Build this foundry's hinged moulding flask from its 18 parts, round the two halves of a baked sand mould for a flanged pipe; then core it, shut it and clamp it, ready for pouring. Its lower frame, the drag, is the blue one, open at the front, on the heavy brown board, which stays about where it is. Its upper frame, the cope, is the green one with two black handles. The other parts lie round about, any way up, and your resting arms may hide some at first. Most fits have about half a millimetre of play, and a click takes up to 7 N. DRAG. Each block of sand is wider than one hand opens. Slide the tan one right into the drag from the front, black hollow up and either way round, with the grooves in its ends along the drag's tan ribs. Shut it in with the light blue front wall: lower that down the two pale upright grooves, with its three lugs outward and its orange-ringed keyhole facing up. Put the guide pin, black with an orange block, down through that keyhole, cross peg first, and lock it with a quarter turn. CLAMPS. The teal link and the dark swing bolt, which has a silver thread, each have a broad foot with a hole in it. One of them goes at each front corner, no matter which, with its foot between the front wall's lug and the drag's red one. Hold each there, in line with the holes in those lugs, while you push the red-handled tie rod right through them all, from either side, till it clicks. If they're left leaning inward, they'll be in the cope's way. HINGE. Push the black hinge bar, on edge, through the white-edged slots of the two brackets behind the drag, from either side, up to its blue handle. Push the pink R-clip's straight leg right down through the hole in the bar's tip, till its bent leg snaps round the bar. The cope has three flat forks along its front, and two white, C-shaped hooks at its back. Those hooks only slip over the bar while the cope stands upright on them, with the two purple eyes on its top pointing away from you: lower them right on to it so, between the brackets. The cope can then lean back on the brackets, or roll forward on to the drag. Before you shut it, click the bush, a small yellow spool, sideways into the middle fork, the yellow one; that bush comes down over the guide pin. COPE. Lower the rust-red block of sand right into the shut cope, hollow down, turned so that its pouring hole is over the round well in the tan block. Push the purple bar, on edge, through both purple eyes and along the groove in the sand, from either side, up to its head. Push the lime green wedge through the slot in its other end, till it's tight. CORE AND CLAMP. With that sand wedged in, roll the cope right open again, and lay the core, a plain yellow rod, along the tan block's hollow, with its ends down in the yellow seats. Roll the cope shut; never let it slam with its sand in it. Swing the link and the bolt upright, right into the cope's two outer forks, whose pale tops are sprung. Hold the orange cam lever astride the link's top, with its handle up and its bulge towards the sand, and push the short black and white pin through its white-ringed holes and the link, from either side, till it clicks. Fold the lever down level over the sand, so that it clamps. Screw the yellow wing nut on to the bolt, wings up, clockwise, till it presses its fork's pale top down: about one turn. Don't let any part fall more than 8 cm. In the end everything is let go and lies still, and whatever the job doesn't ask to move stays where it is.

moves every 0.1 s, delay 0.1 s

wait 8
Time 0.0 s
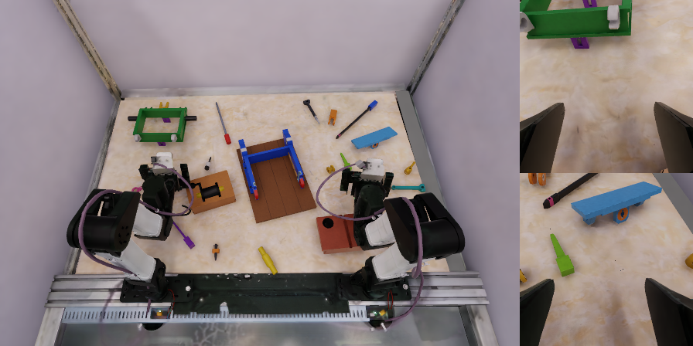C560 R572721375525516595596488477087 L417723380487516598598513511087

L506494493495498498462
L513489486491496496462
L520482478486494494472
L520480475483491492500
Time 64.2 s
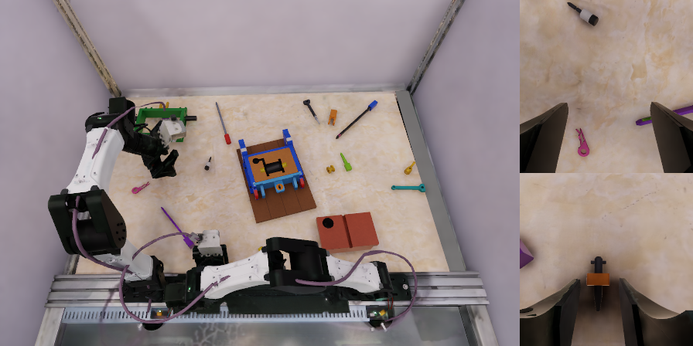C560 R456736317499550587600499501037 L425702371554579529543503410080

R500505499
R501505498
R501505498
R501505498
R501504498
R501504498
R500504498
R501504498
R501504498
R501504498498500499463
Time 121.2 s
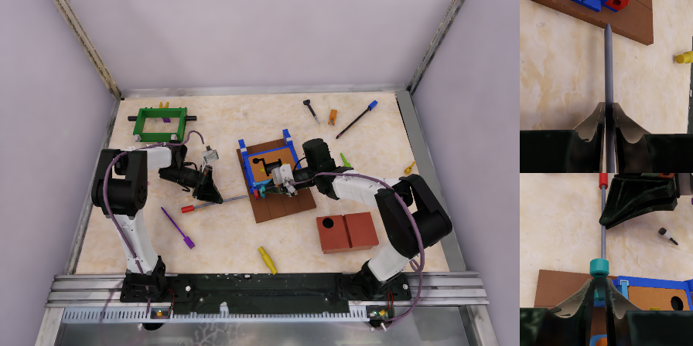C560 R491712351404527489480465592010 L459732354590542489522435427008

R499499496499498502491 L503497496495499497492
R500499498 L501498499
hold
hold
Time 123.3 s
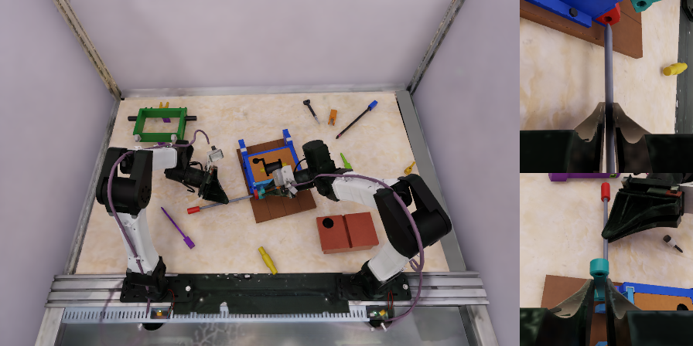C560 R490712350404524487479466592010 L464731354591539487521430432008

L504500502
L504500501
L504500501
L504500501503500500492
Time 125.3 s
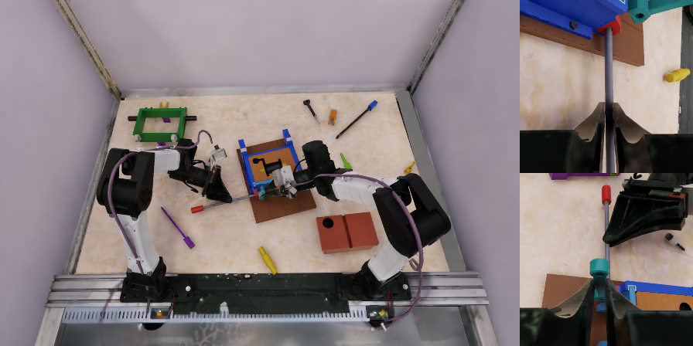C560 R490713349404525487479467592010 L467731355591539488521431430008

R498506508
R498505508
R498504509503500501491
R498505511504500501491
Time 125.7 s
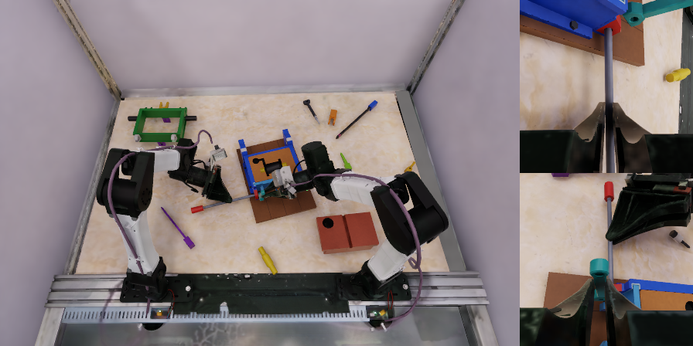C560 R490714349404526487479469593010 L467731355591539488521431430008

R497506512504500502491
R497506512504500502491
R497503511504500502491
R498500510504500502491
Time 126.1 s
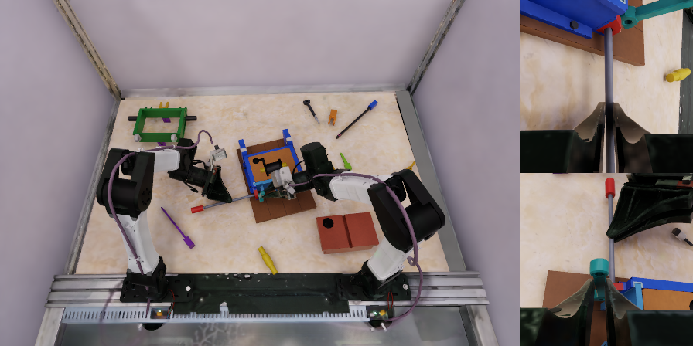C560 R490716350404526487479469593010 L466731355591539489521431430008

R498499509504500502491
R498499509504500502491
R498499509504500502491
R498499509504500502491
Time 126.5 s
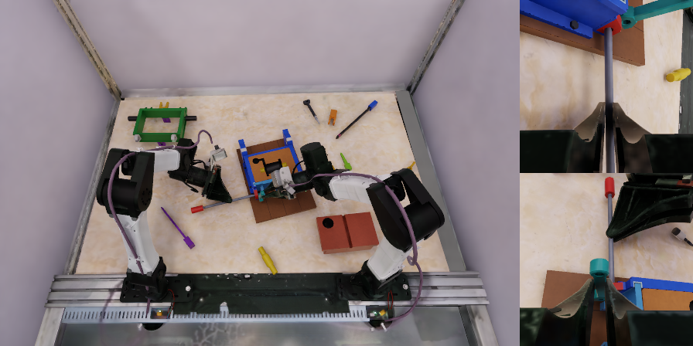C560 R490716350404526487479469593010 L466731355591539489521431430008

R498498507503500502491
R499496506503500501491
R499495504
R499496502
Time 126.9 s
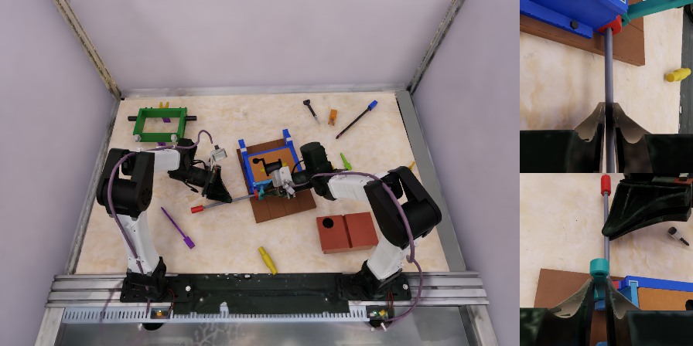C560 R490717352404525488479466592010 L466731355591539489521431430008

hold
hold
hold
R500500498
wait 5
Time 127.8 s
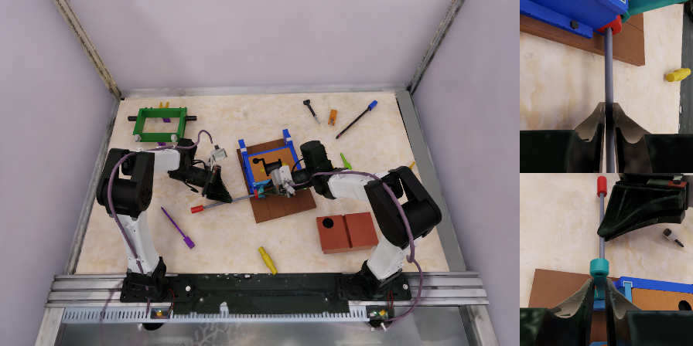C560 R490716353404525488479465591010 L466731355591539489521431430008

hold
hold
hold
hold
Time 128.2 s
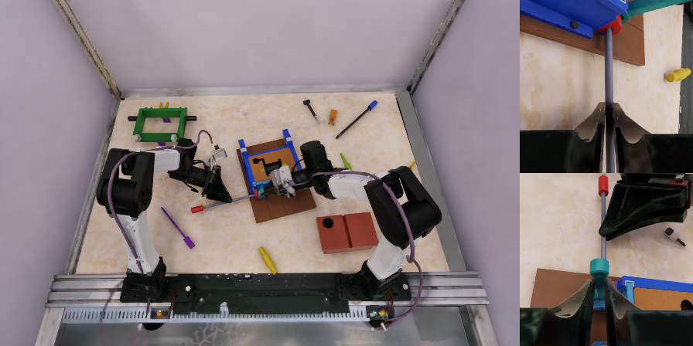C560 R490717352404525488479466592010 L466731355591539489521431430008

R500501502
R500504503501501501491
R500504503
R499507504
R499511504501502501491
R499511504
R499510503
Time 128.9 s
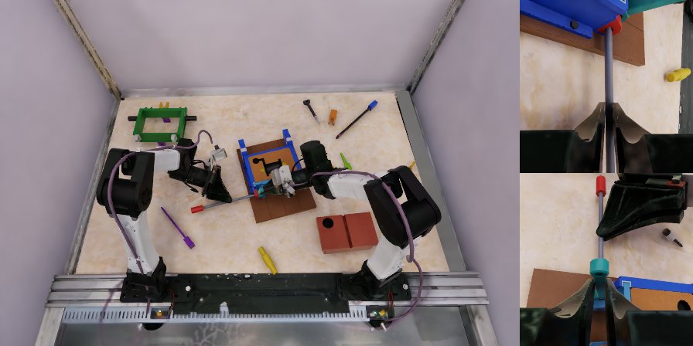C560 R489716353404525488480464591010 L466731355591539489521431430008

R500509501
R501509500
R501509500
R501509500
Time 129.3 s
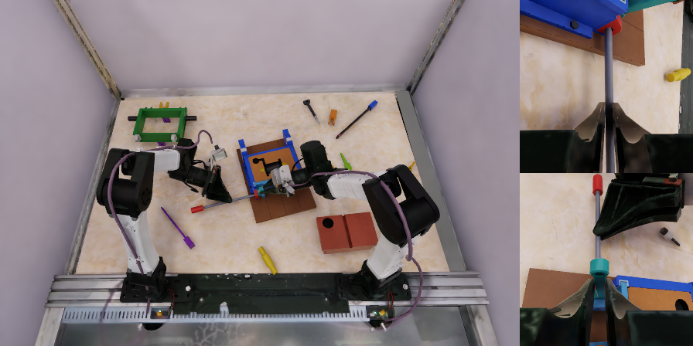C560 R489717354404524489481464591010 L466731355591539489521431430008

R500507500
R500504500
hold
hold
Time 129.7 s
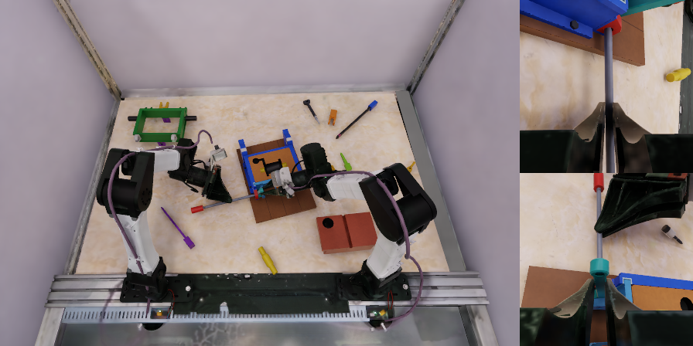C560 R489719354403524490481464591010 L466731355591539489521431430008

hold
hold
R500501499499500501491
hold
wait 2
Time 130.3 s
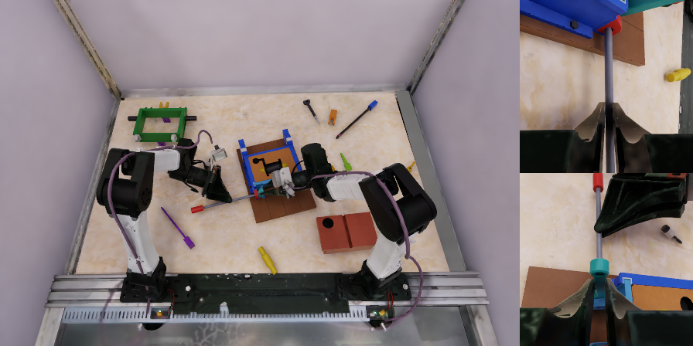C560 R489719354403523490482464591010 L466731355591539489521431430008

hold
hold
hold
L502500501500500500505
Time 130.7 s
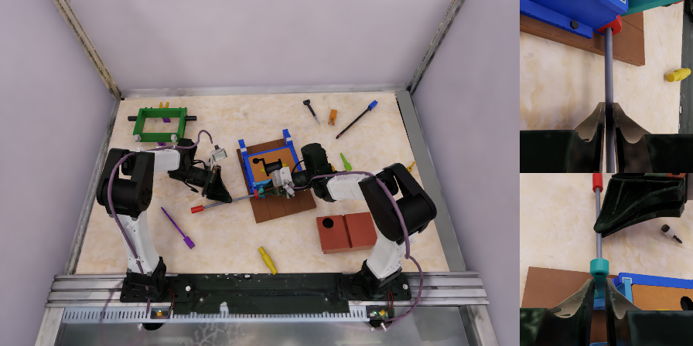C560 R489719354403523490482464592010 L466731355591539489521431430008

L504500501
L505500502
L507500502
L507500502
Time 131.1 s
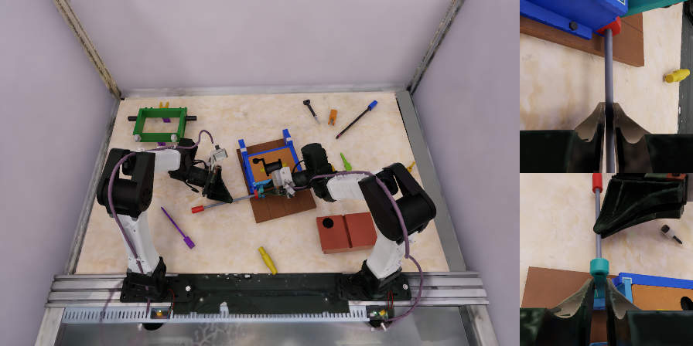C560 R489719354403523490482464592010 L467731355591539488521431431008

L507500502
L508500503
L509500503
L509500503503501499500
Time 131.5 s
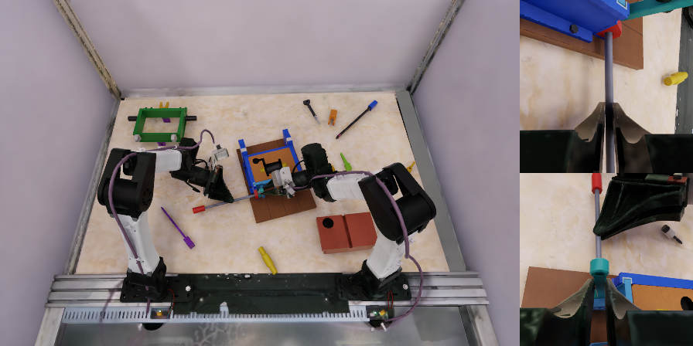C560 R489719354403523490482464592010 L468731355591540488523429433008

L508500504504501499500
L507500504504501498500
L505500503504501498500
L505500503504501498500
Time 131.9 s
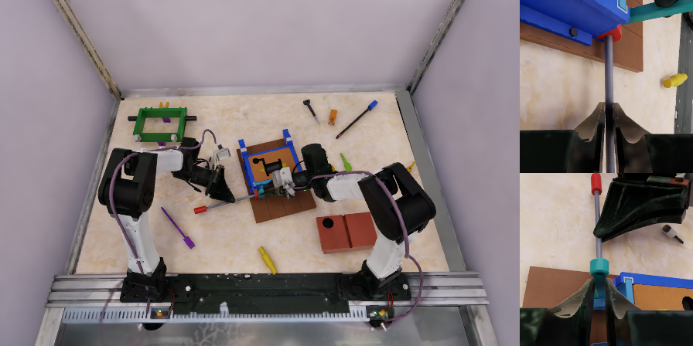C560 R489719354403523490482465592010 L469731355591540488522429433008

L504500503504501498500
L504500503503501498500
L503499503503501499500
L502499502
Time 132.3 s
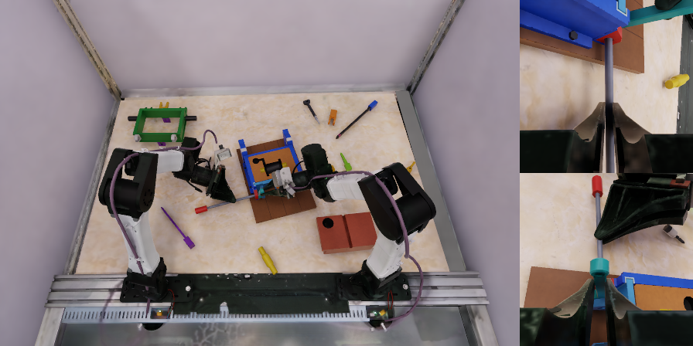C560 R489719354403523489482465592010 L470732355591540488522430432008

L501499502
L501499502
L501499502
L501499502
L501499502
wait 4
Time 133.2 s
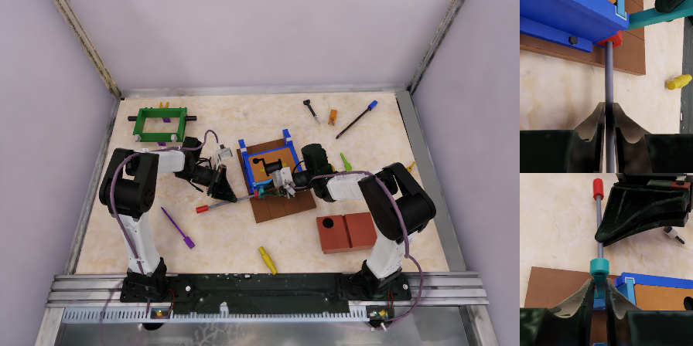C560 R489719353403523489482465592010 L471732356591540488521432430008

L497499500
L497499499
L500499500
L502499499
L504499500
L505499501
L506499502
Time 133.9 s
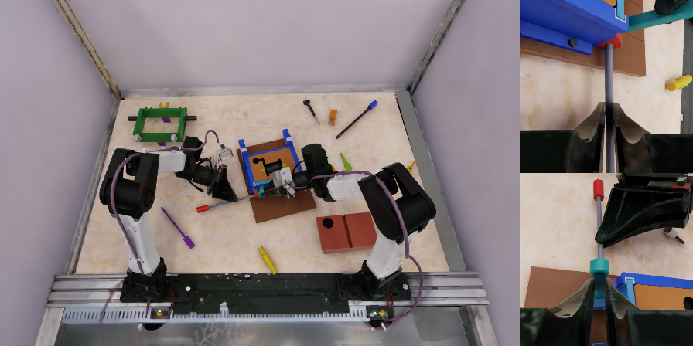C560 R489719353403523489482465592010 L471732356591540488521432430008

L507500502
L508500502
L508500503
L509500503
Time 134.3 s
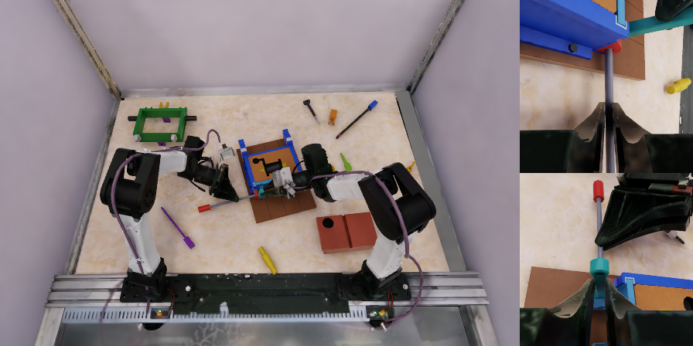C560 R489719353403523489482465592010 L472732356591540488521431431008

L509500503500501500500
L508500503
L507500503
L507500503
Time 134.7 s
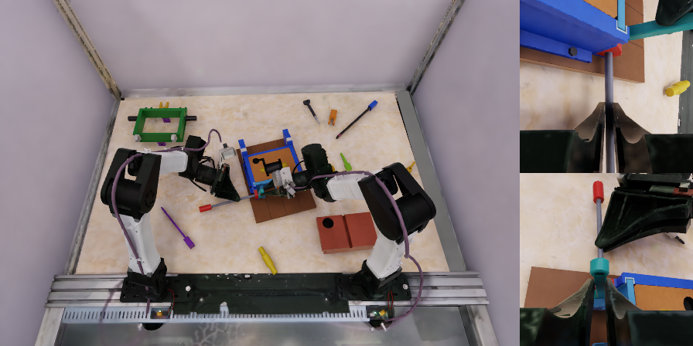C560 R489719353403523489482465592010 L473731356591540488522430432008

L507500503
L507500503
L507500503
L507500503
L507501503
L507501503
